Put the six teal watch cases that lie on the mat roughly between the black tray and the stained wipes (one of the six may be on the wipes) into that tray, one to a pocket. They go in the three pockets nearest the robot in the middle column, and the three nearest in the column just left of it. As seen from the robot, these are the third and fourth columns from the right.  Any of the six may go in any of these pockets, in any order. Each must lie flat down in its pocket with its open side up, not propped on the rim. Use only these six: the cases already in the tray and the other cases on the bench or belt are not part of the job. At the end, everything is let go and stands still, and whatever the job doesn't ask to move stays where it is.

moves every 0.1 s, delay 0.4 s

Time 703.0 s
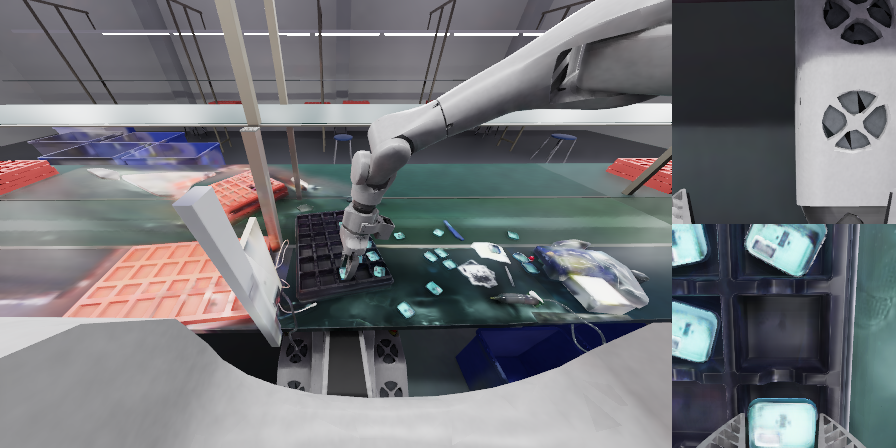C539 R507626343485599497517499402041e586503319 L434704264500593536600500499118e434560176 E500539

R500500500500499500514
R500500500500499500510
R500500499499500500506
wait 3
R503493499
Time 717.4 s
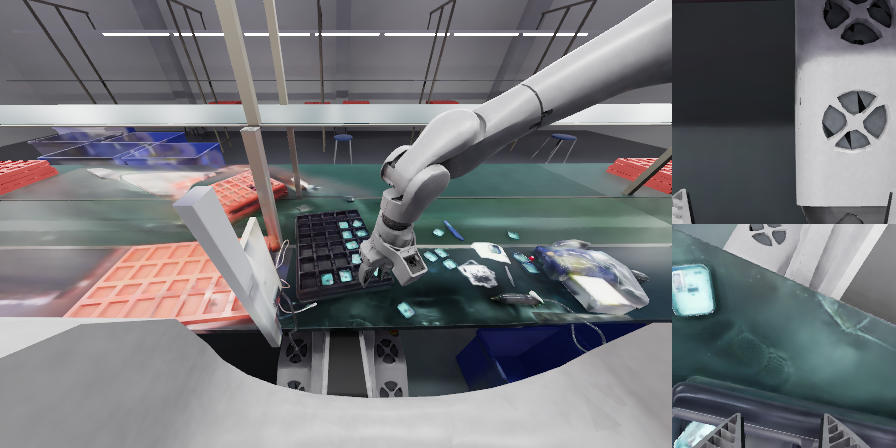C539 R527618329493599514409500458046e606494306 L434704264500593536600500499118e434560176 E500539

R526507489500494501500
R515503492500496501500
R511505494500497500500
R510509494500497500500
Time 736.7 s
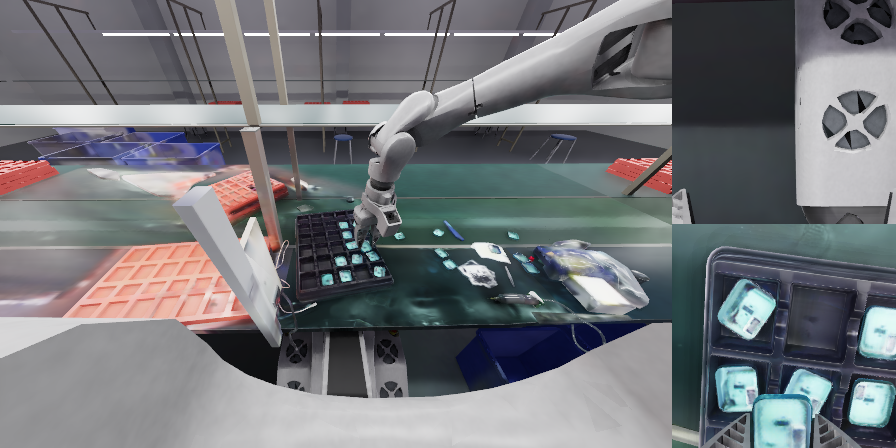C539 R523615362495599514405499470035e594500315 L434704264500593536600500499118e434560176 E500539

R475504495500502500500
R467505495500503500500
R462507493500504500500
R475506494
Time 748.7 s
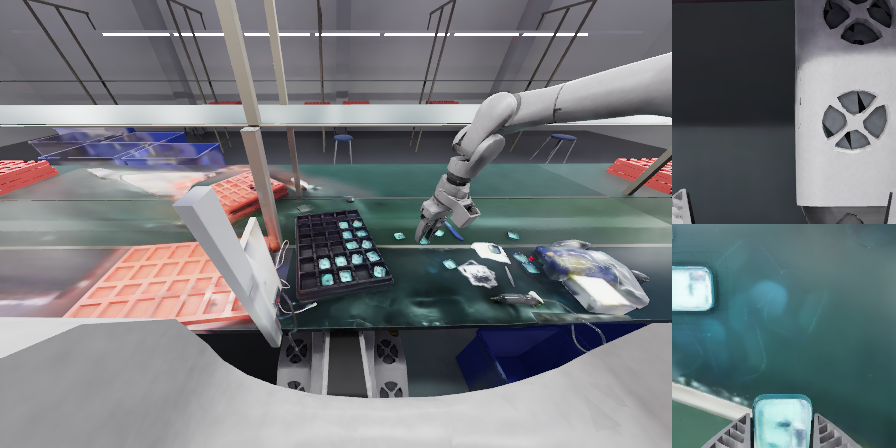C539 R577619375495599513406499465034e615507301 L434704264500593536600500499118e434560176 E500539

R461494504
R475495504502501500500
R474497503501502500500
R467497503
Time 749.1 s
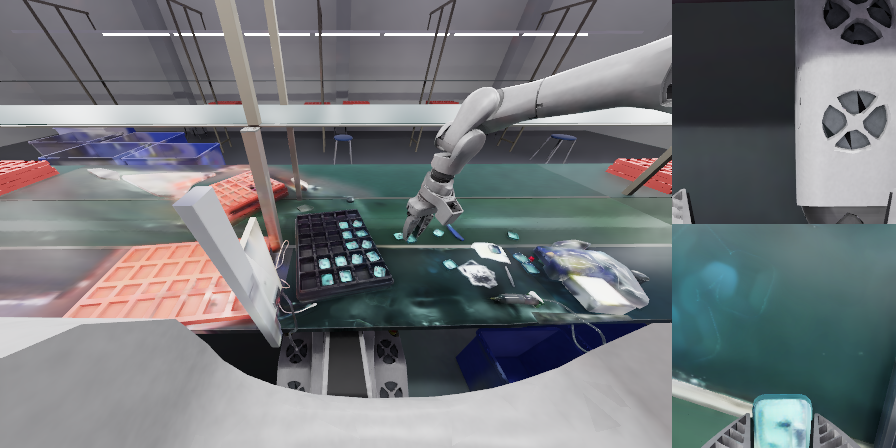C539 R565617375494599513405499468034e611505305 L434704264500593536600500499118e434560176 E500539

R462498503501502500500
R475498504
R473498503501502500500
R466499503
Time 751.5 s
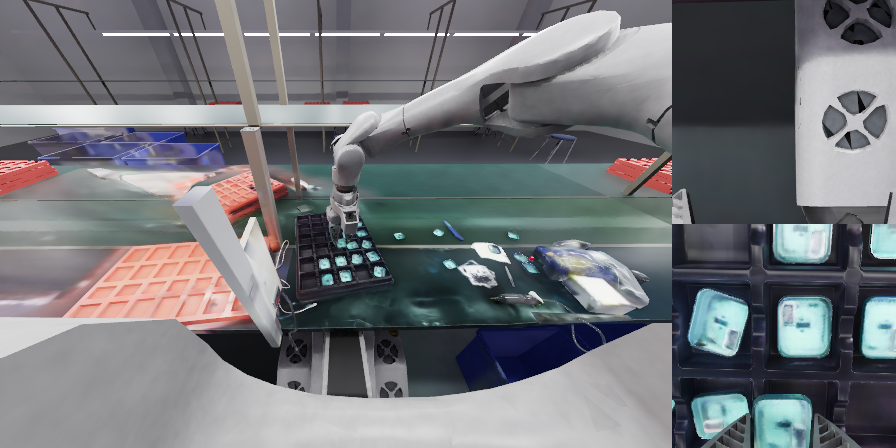C539 R504625375497599514402500481034e572512324 L434704264500593536600500499118e434560176 E500539

R496503502
R496504503
R497502503
R498500504
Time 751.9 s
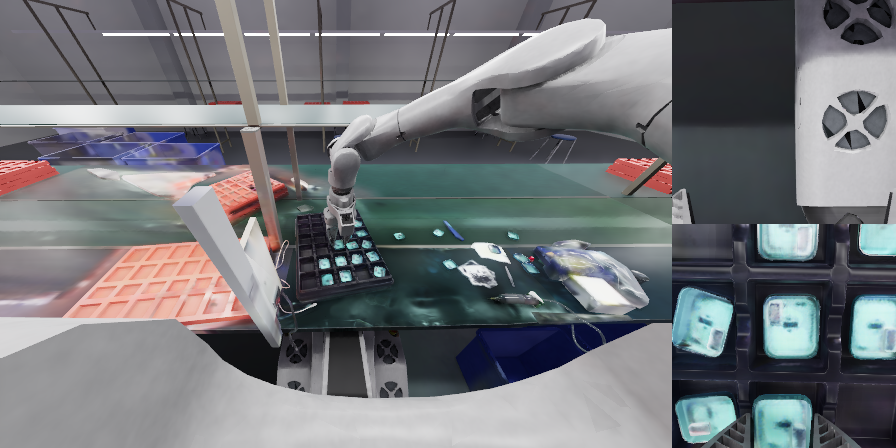C539 R502626375497599514402500481034e570513324 L434704264500593536600500499118e434560176 E500539

R498499504
R498499503
R498499504
R498499504
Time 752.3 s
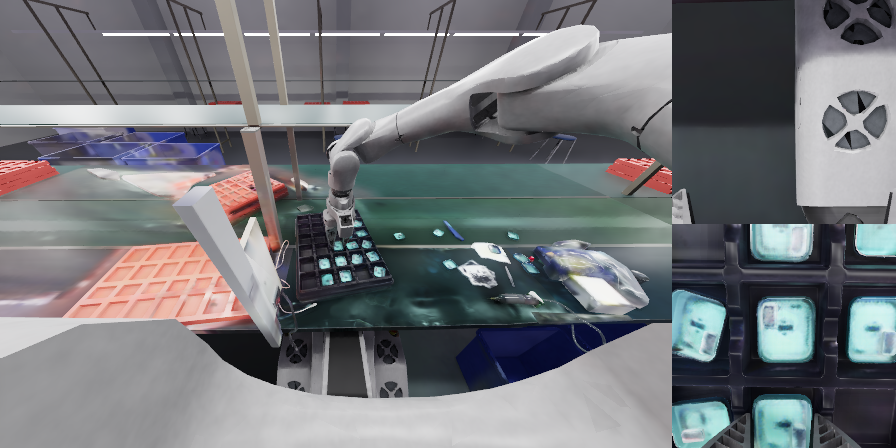C539 R501628375496599514402499481034e570514324 L434704264500593536600500499118e434560176 E500539

R499499503
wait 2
R499499501500501500514
R499499500500501500514
R499500499500501500509
R499500498
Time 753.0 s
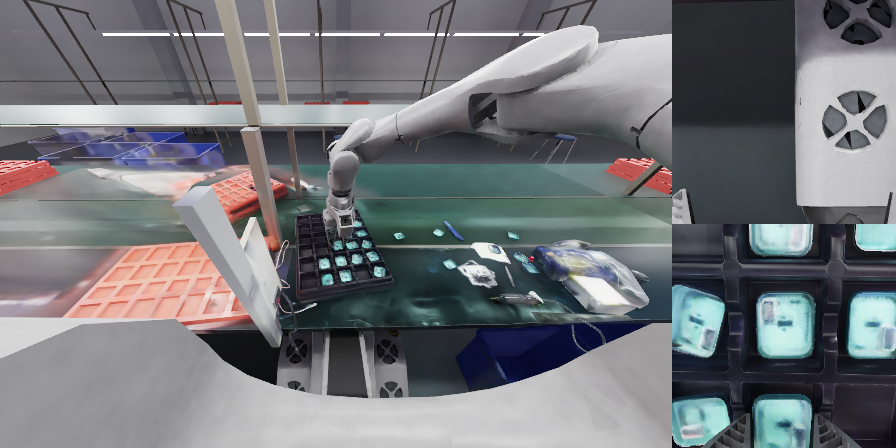C539 R501628376496599515402499481034e570514324 L434704264500593536600500499118e434560176 E500539

R500500498
hold
R502493499
R504486499
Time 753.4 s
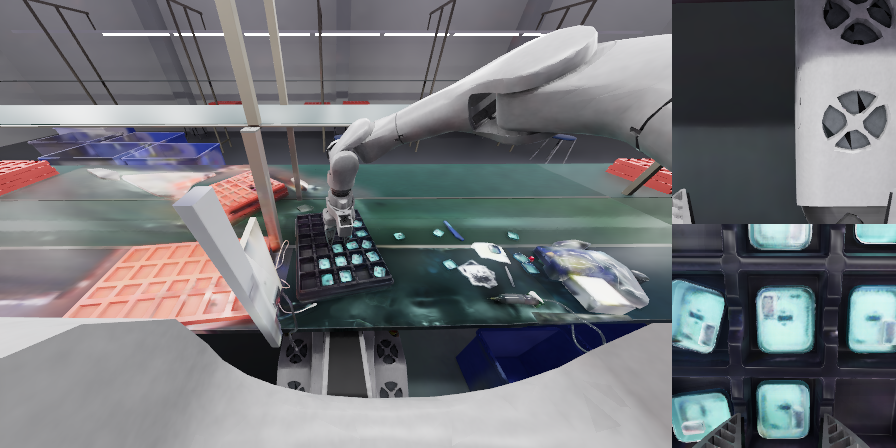C539 R501627376497599515402499482046e570514324 L434704264500593536600500499118e434560176 E500539

R515480499500503500500
R525478498500506500500
R533482499501509500500
R538487499501511499500
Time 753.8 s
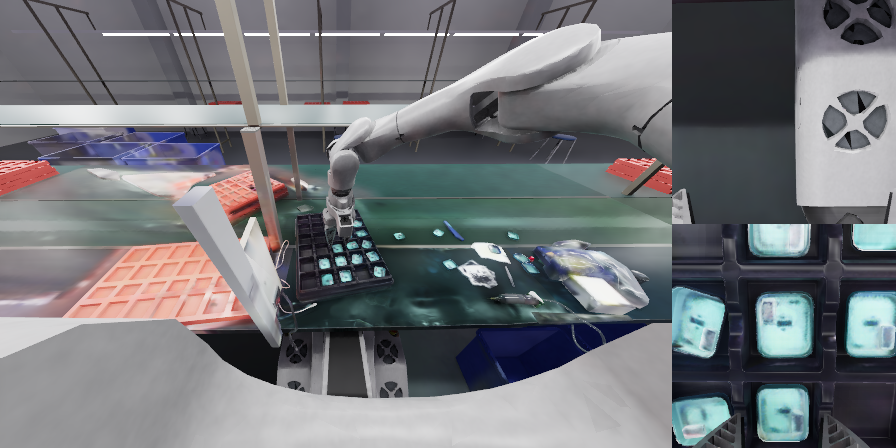C539 R502626376496599515402499482046e571513324 L434704264500593536600500499118e434560176 E500539

R538490498500512499500
R538492498500512500500
R539494497500513500500
R538495497500513499500
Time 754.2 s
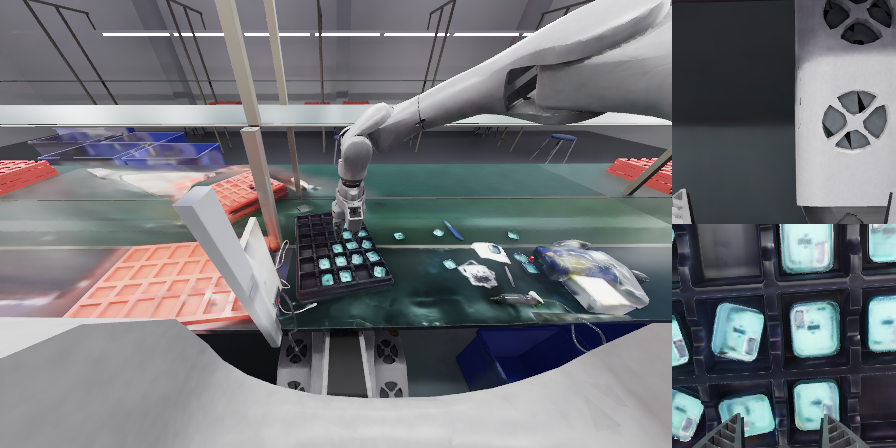C539 R511619374497599515400499491046e579507322 L434704264500593536600500499118e434560176 E500539

R538497497501514499500
R539498496501515500500
R534498497500513500500
R534499497500513500500
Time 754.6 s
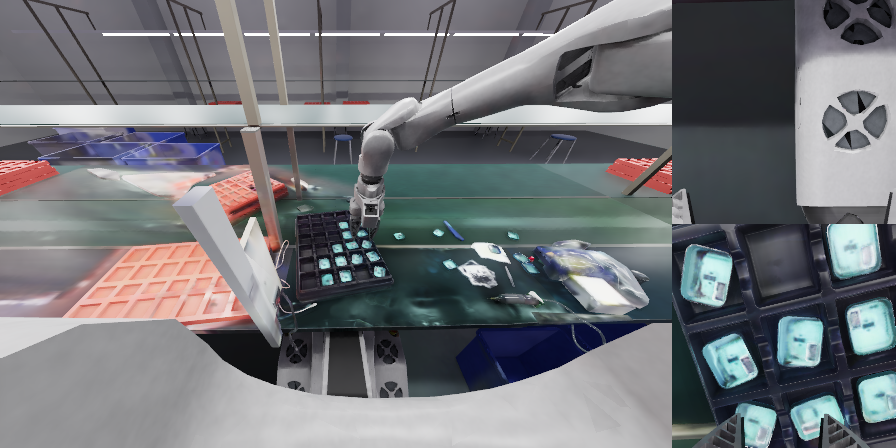C539 R525616372500599515400499508046e591503318 L434704264500593536600500499118e434560176 E500539

R538501496500514500500
R533500496500513500500
R532500496500513500500
R536502495500515499500
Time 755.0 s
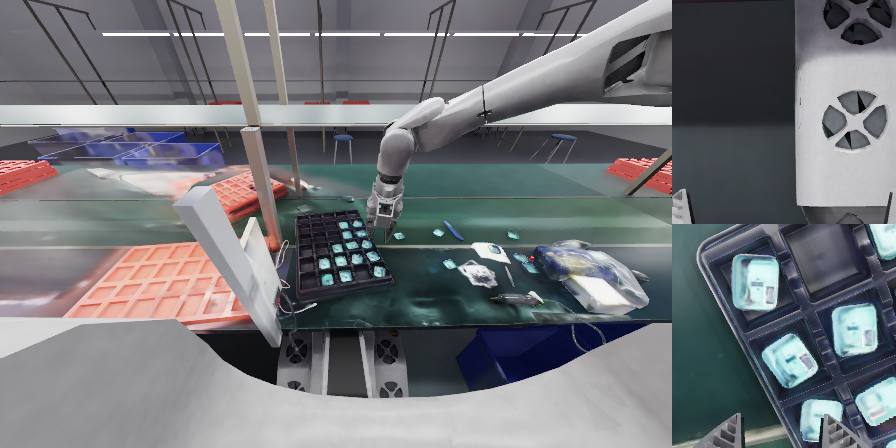C539 R538615371503599515404499526046e600501312 L434704264500593536600500499118e434560176 E500539

R532502496500513499500
R531502496500512500500e513494487
R535503495500514500500e514494485
R530500499501512500500
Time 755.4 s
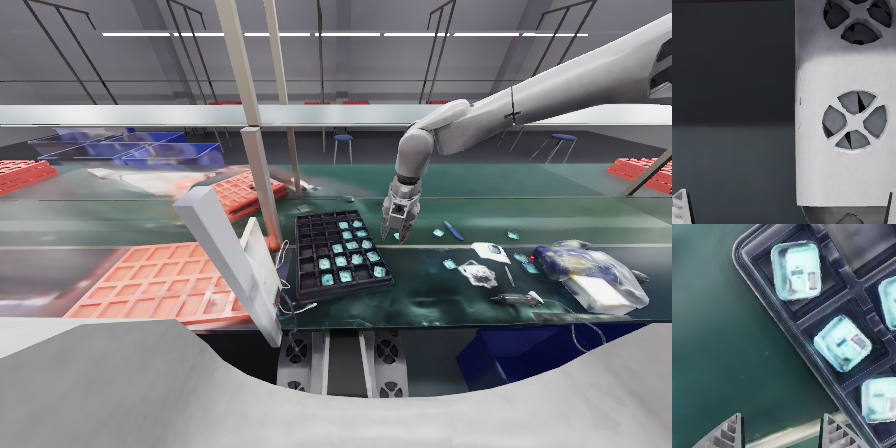C539 R551616369506599514410499544046e607501307 L434704264500593536600500499118e434560176 E500539

R530502497501512500500
R535505495500514500500
R532505495500513500500
R532505495500513500500
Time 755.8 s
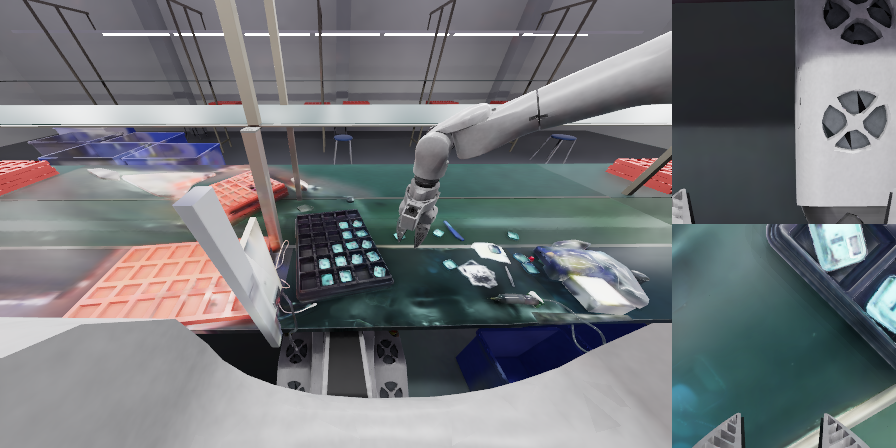C539 R564617367509599512420500559046e613500302 L434704264500593536600500499118e434560176 E500539

R535506494500514500500e510499486
R534506495500513500500e509499487
R533505499501512500500
R536508497500513500500
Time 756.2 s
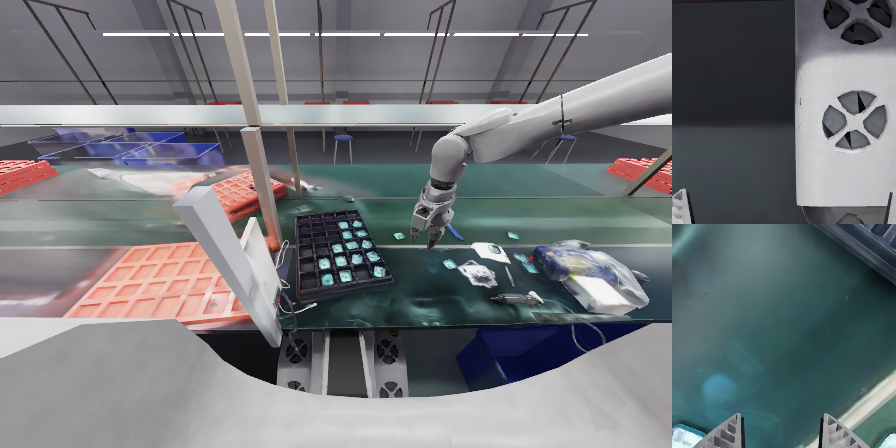C539 R576619366511599511431499572046e618501296 L434704264500593536600500499118e434560176 E500539

R534509496500512500500
R524506497500508500500
R519508498500507500500
R518510498500506500500
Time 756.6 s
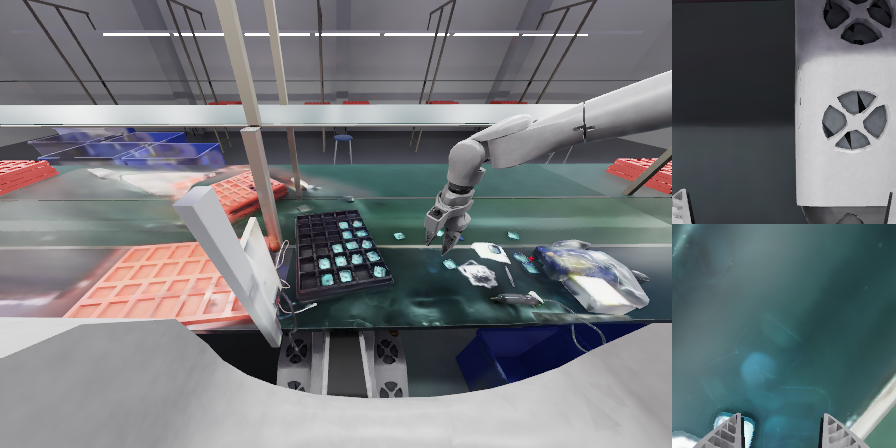C539 R589621364512599509445500583046e622502292 L434704264500593536600500499118e434560176 E500539

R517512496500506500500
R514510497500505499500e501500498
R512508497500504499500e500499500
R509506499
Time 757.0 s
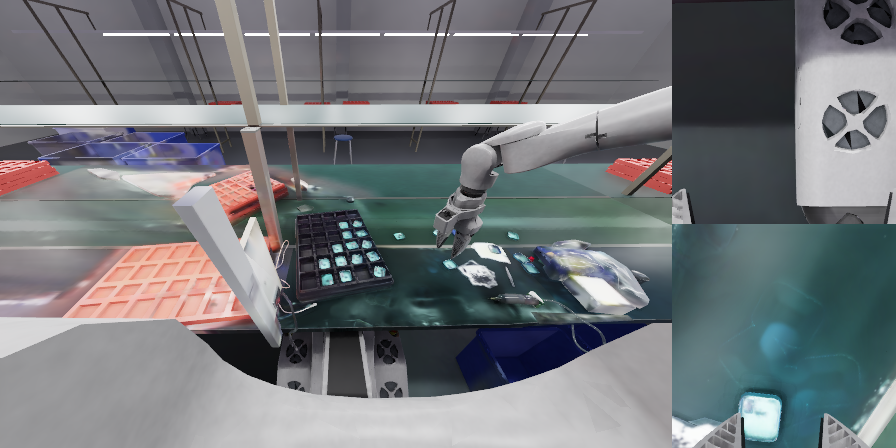C539 R598624363513599507454499589046e624504289 L434704264500593536600500499118e434560176 E500539

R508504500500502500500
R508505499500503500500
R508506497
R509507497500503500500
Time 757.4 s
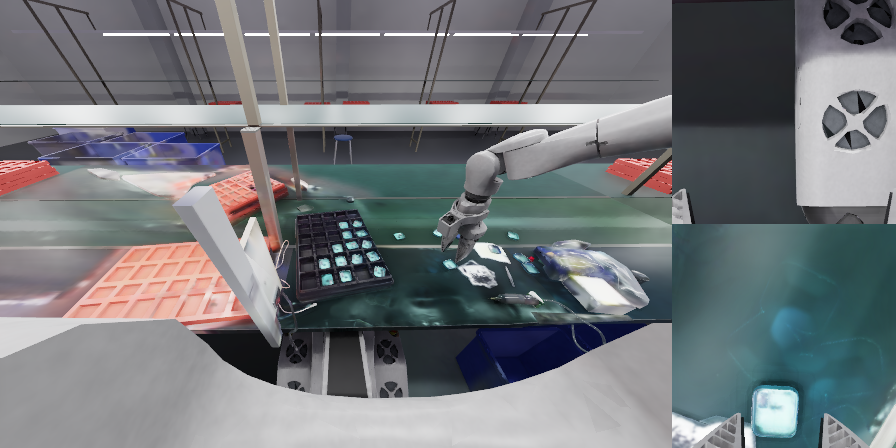C539 R602627362514599507460499591046e624505288 L434704264500593536600500499118e434560176 E500539

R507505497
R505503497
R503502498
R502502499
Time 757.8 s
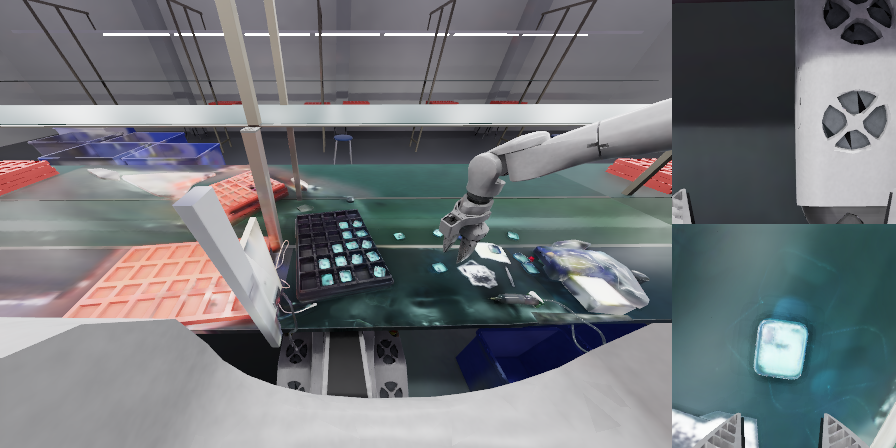C539 R604629362514599507462499593046e625506287 L434704264500593536600500499118e434560176 E500539

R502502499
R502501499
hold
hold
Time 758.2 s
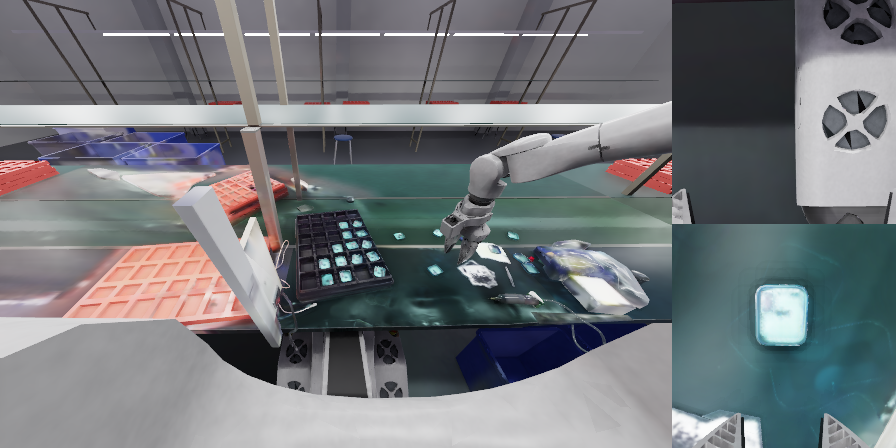C539 R605629362514599507463499593046e625506287 L434704264500593536600500499118e434560176 E500539

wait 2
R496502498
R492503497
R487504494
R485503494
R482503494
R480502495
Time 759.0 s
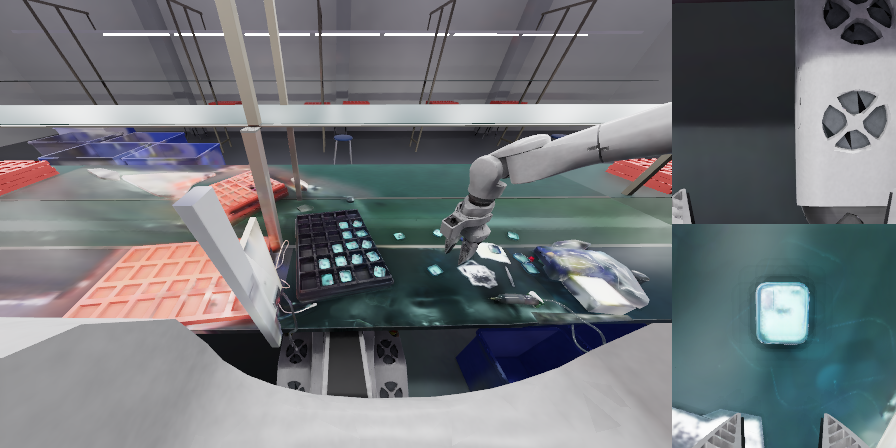C539 R605630362514599507464499593046e625506287 L434704264500593536600500499118e434560176 E500539

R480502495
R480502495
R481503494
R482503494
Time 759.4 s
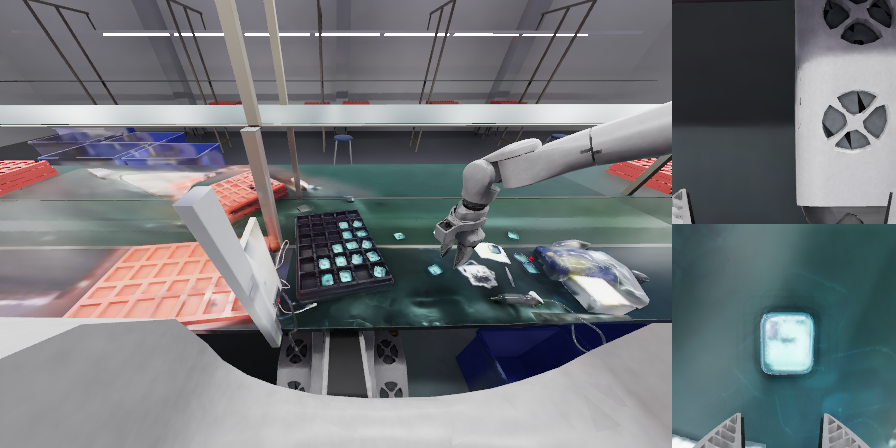C539 R600632359514599506464499593046e624506288 L434704264500593536600500499118e434560176 E500539

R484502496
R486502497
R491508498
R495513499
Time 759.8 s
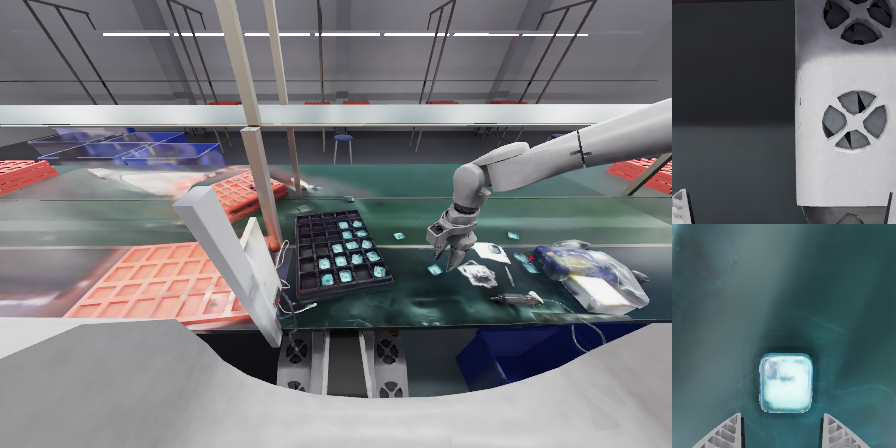C539 R594633357514599506464499593046e623506290 L434704264500593536600500499118e434560176 E500539

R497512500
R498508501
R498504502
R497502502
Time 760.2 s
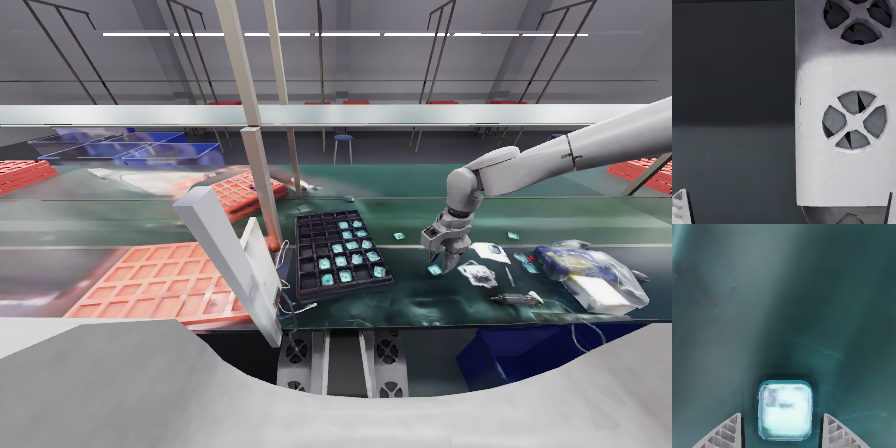C539 R590635355514599506464499593046e622507292 L434704264500593536600500499118e434560176 E500539

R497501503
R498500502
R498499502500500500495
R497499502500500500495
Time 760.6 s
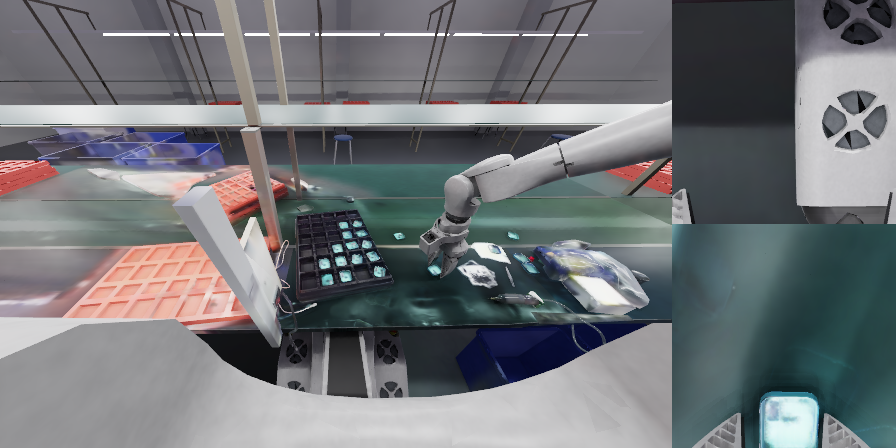C539 R590639355514599506464500593046e622509293 L434704264500593536600500499118e434560176 E500539

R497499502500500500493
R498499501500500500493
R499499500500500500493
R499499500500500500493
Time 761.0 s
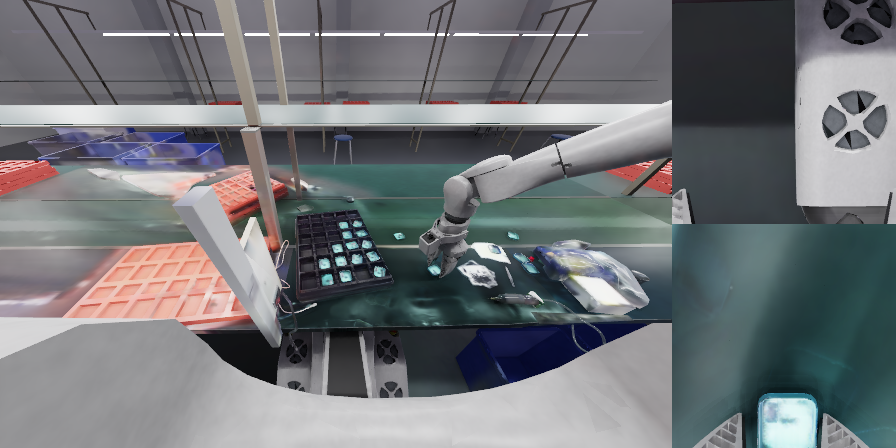C539 R590639355514599506464500593043e621509293 L434704264500593536600500499118e434560176 E500539

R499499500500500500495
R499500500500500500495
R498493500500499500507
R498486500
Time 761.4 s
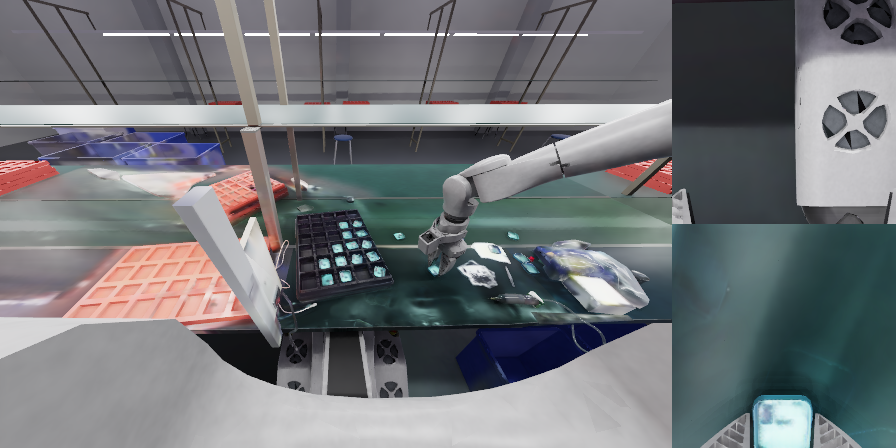C539 R590639355515599506464500593035e621509294 L434704264500593536600500499118e434560176 E500539

R491476502500497501500e503493494
R485470502500494501500e502490496
R471467507501488500500
R461467510501484500500
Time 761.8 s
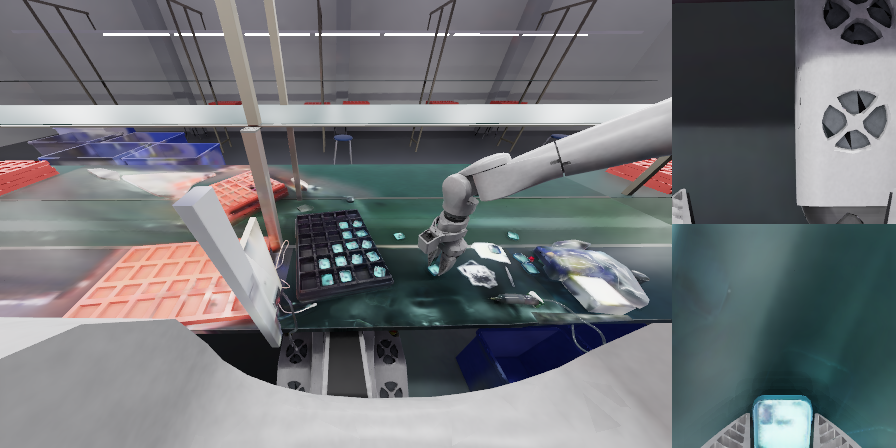C539 R589637355515599506464500593035e621508294 L434704264500593536600500499118e434560176 E500539

R460475510501483500500
R464484508501485500500
R466488506500486499500
R465490506500485499500
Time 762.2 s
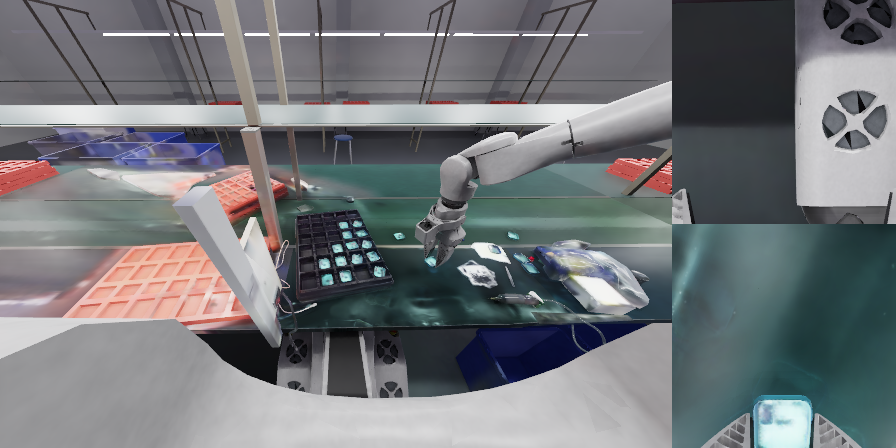C539 R581626356513599507454500589035e620504294 L434704264500593536600500499118e434560176 E500539

R465493506500485500500
R469494505500487500500
R469495506500486499500
R466496507500485499500
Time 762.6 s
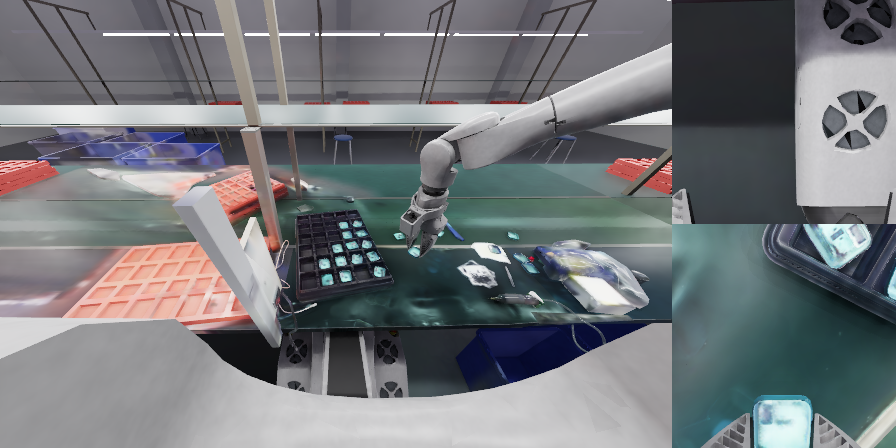C539 R566619360511599510437499578035e614499300 L434704264500593536600500499118e434560176 E500539

R470498505500487500500
R470499505500487500500
R466499507500485499500e476494514
R470500506500486499500e477494513
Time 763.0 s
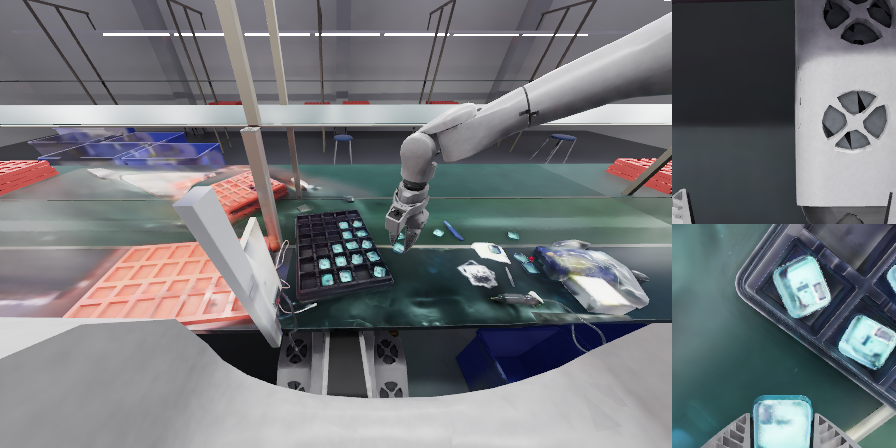C539 R552616362509599512424499565035e608497306 L434704264500593536600500499118e434560176 E500539

R469500505500487500500
R465500505500486500500
R469501506500487500500
R470503505500487500500
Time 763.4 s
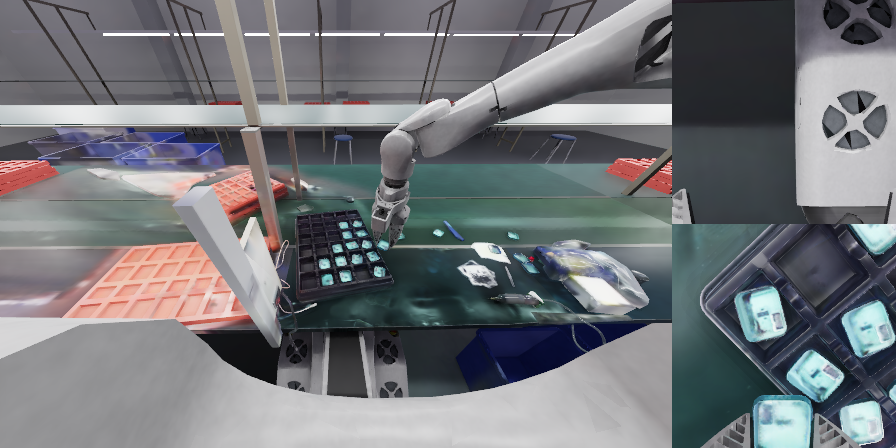C539 R540615364507599513413500550035e599496311 L434704264500593536600500499118e434560176 E500539

R466503506501485500500
R468503505500486500500
R468504505500487500500
R466505506500487500500
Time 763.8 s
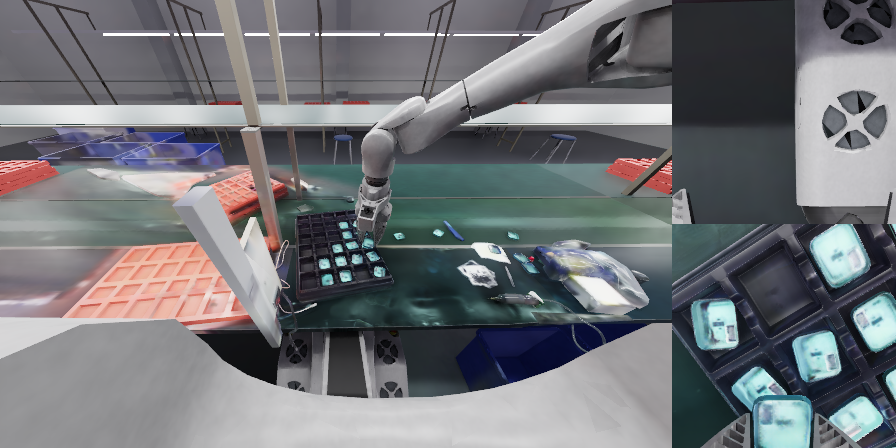C539 R527615366505599514406500534035e591497316 L434704264500593536600500499118e434560176 E500539

R465506505500486500500
R466508505500487499500
R465509505500487499500
R465509504500487500500
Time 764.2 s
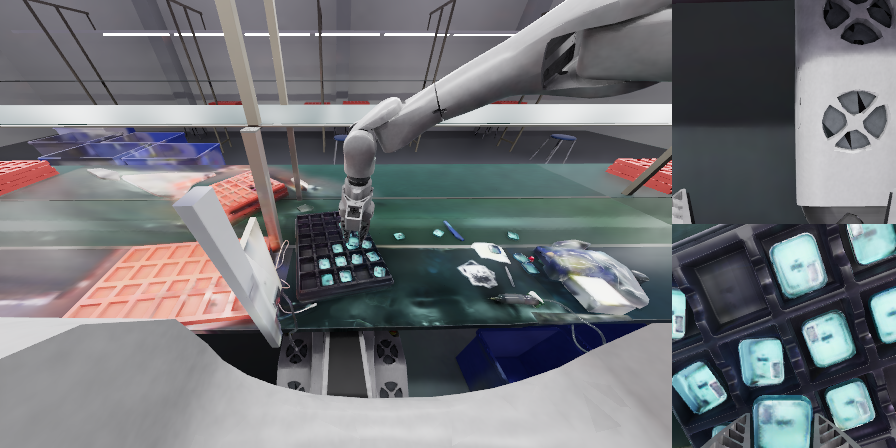C539 R514616369502599515401499516035e582500320 L434704264500593536600500499118e434560176 E500539

R477507502500491500500
R483510502500493500500
R483512503500493500500
R483512502500494500500
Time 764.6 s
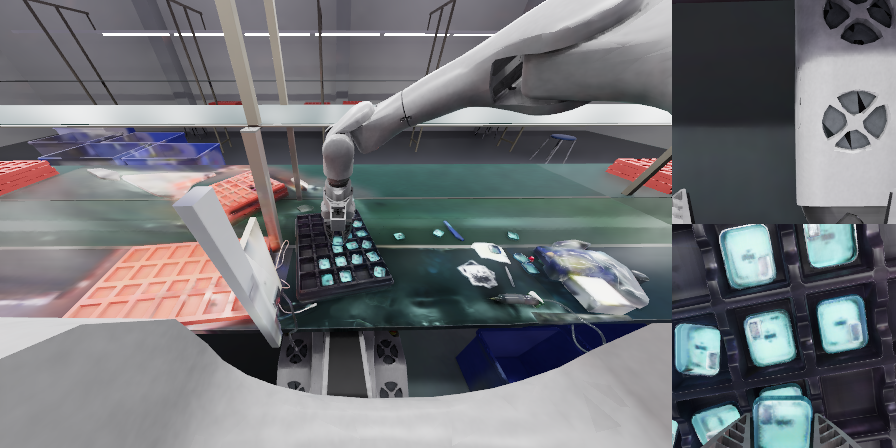C539 R500618371499599515400499499035e571505323 L434704264500593536600500499118e434560176 E500539

R486510501500495500500
R489508501500495500500
R491506501500496499500
R493505501500497499500
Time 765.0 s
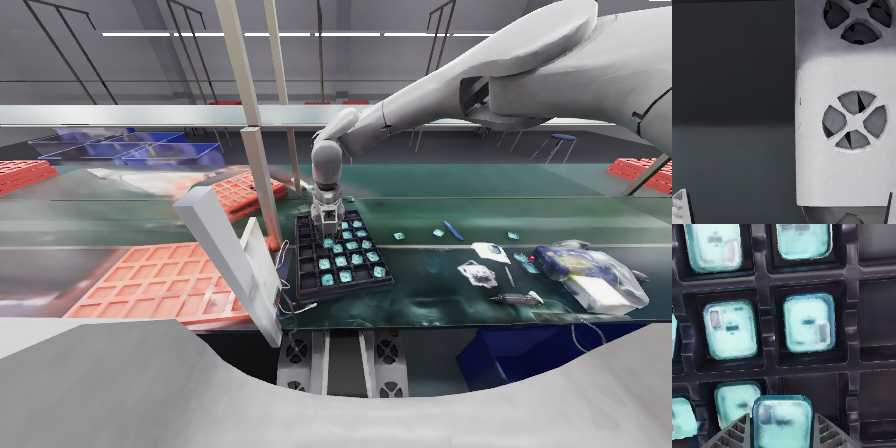C539 R492622373497599515401499489035e563510324 L434704264500593536600500499118e434560176 E500539

R494505501500497500500
R497503501
R499504500
R500506500
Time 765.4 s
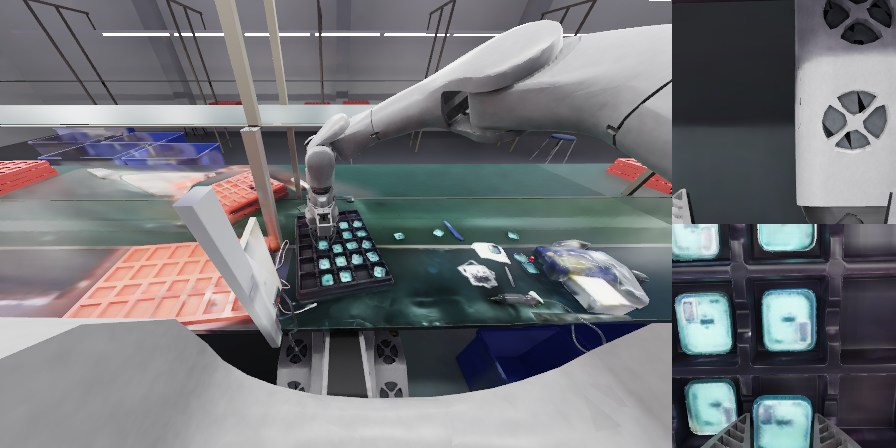C539 R488624373497599515401499485035e559513324 L434704264500593536600500499118e434560176 E500539

R501507501
R502505502
R503502502
R503501502
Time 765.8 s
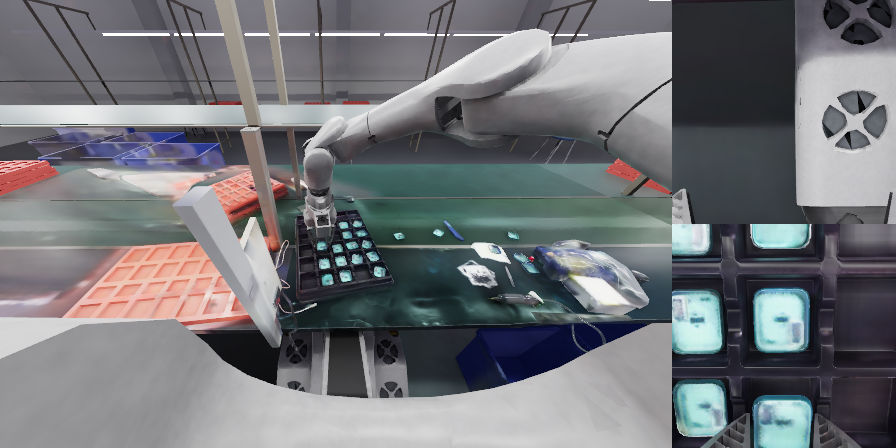C539 R486626373496599514402499483035e557515324 L434704264500593536600500499118e434560176 E500539

R503501502
R503502502
R503502502
R502501501
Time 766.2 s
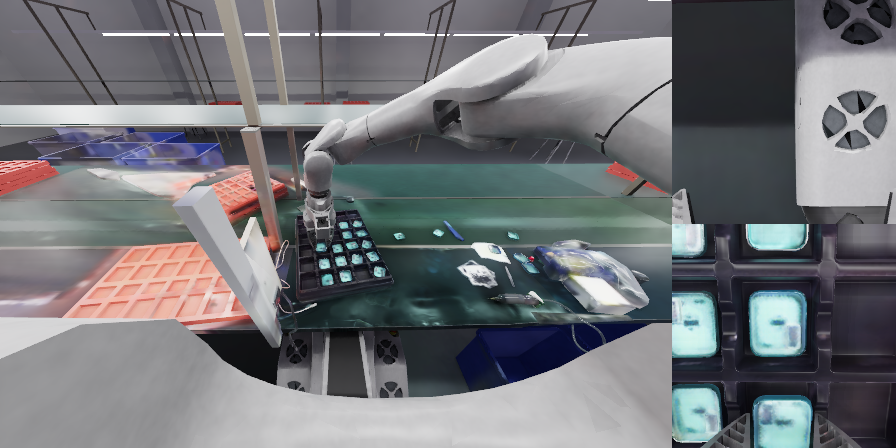C539 R486627373496599514402499482035e557515324 L434704264500593536600500499118e434560176 E500539

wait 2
R501500501500500499514
R500500500500500500514
R500500499500500500509
hold
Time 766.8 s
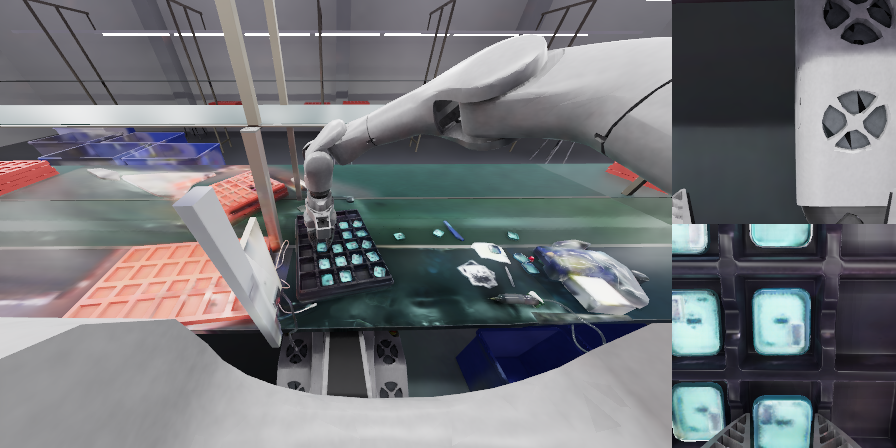C539 R486627373496599514402499482035e557515324 L434704264500593536600500499118e434560176 E500539

hold
hold
R501494501
R501487500
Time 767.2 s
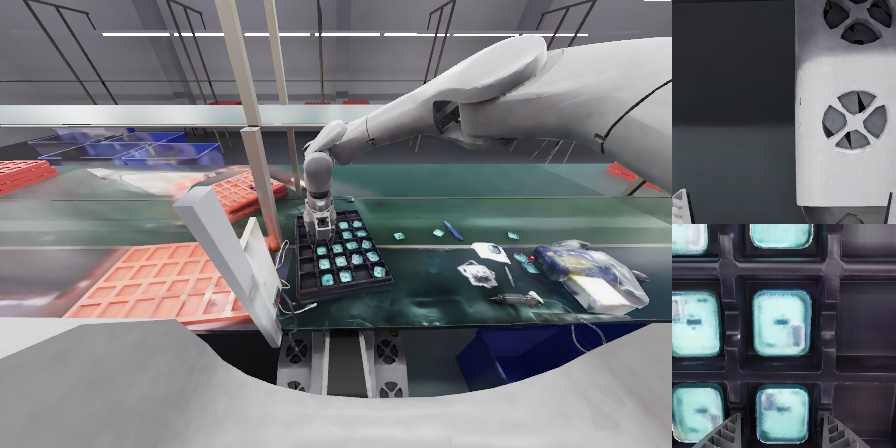C539 R486627373497599514402499482046e557515324 L434704264500593536600500499118e434560176 E500539

R502478496500500500540
R503471494500500501540
R508464491500500501540
R513459488500500501538
R515454487500500501527
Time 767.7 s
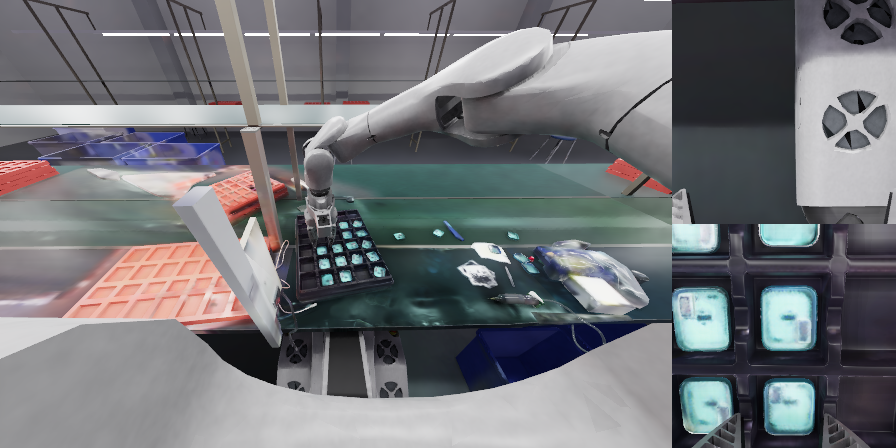C539 R488625373498599515402500482055e558513324 L434704264500593536600500499118e434560176 E500539

R516451487500500501511
R509468492
R501487497
R497497497
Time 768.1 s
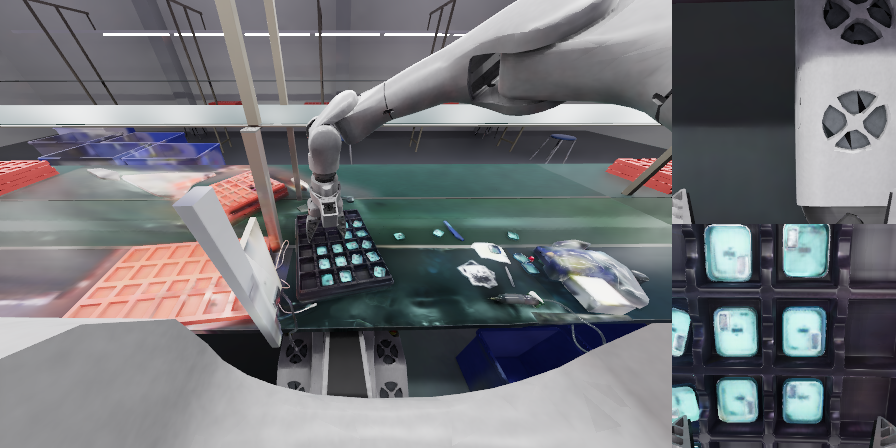C539 R492612369498599514402500482113e565503323 L434704264500593536600500499118e434560176 E500539

R497498497
R497498497
R497498497
R497498498
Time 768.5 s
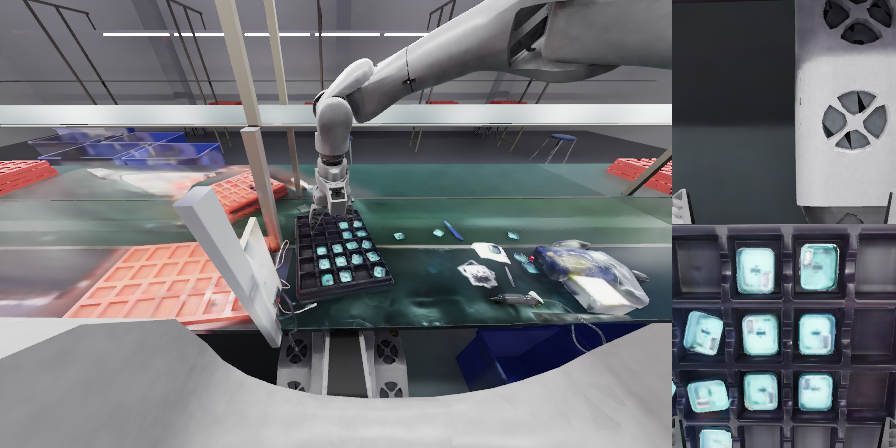C539 R496602367497599515402500482118e570495321 L434704264500593536600500499118e434560176 E500539

R498499498
hold
hold
hold
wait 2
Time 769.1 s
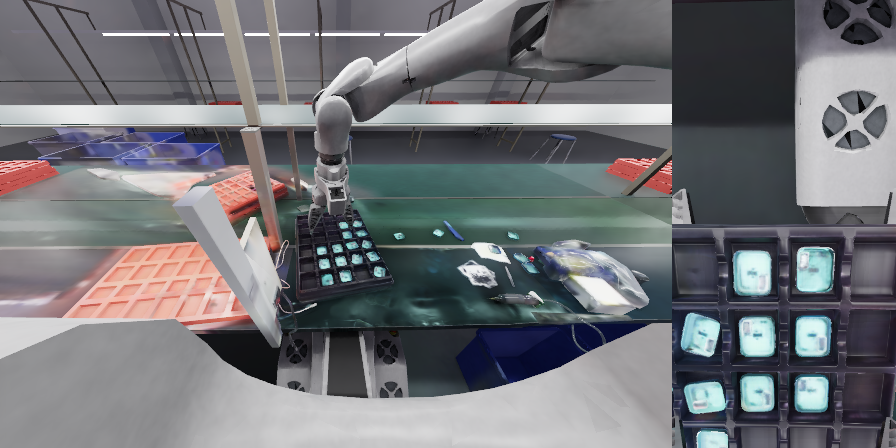C539 R496601366497599515402499482118e570495321 L434704264500593536600500499118e434560176 E500539

hold
hold
hold
hold
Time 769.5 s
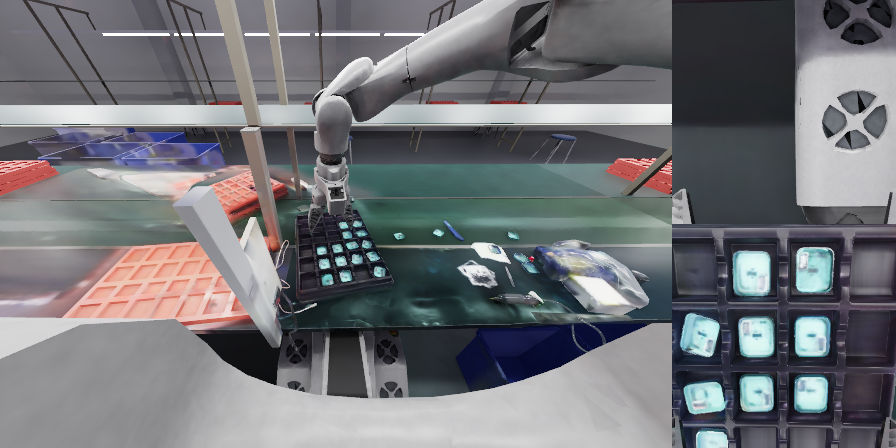C539 R495601366497599514402499482118e570495321 L434704264500593536600500499118e434560176 E500539

hold
hold
hold
hold
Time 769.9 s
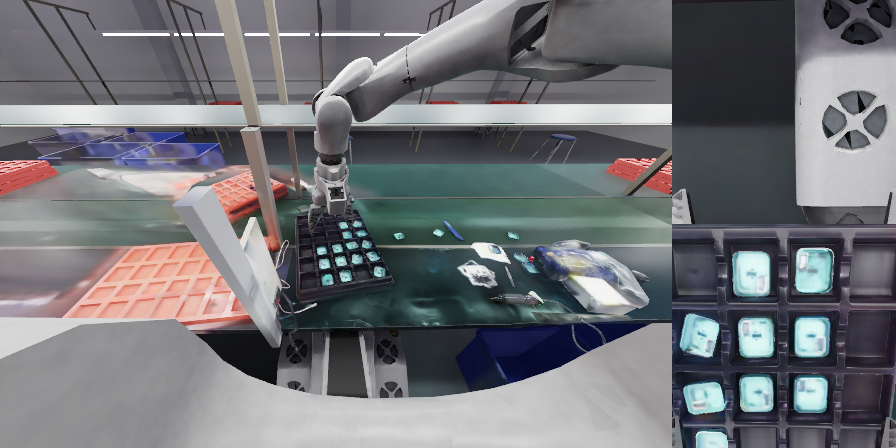C539 R495601366497599514402499482118e570495321 L434704264500593536600500499118e434560176 E500539

done
